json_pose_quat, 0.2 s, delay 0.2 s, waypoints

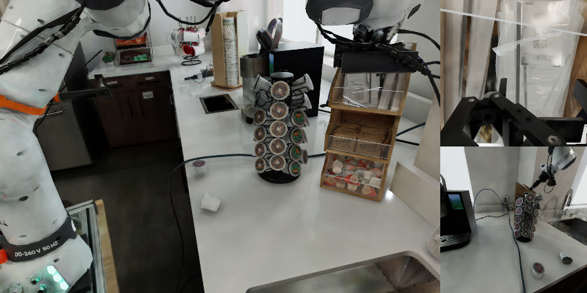R 813 -64 349, 49 48 -73, -70 71 -1, 75. Camera 181 -559 551, 35 80 -48, 90 -44 -8
{"arm": {"position": [0.813, -0.064, 0.349], "rotation": [0.344, -0.356, 0.859, 0.135], "gripper": 0.075}}

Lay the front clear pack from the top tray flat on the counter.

{"arm": {"position": [0.821, -0.068, 0.346], "rotation": [0.348, -0.353, 0.859, 0.127], "gripper": 0.076}}
